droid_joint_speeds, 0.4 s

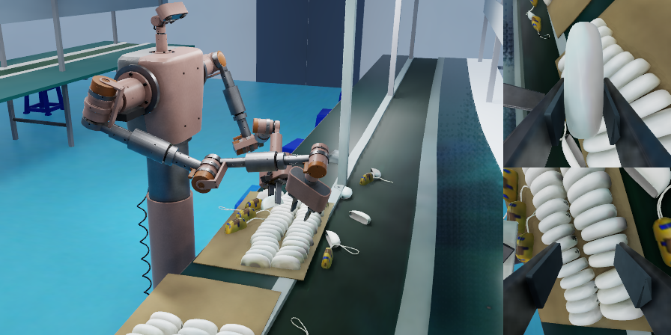R joints 157 -101 -80 -31 12 112 -60, 544 -110 138, -28 38 -88, 89 -24 -38, 47. L joints -113 -95 149 -100 -25 70 57, 444 -76 148, 20 -69 -70, -77 32 -54, 26. Camera 943 -1677 883, -32 88 -34, 94 34 0

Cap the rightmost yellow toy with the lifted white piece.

[-0.07, 0.12, -0.87, -0.02, 0.36, -0.80, -0.53, 0.41, 0.00, 0.00, 0.00, 0.00, 0.00, 0.00, 0.00, 1.00]
